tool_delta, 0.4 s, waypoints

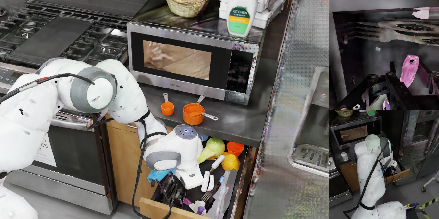R 64 1095 782, -1 100 -1, 39 1 92, 40. Camera 981, 0 65 76, 100 0 0

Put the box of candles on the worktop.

R499502465500500500540
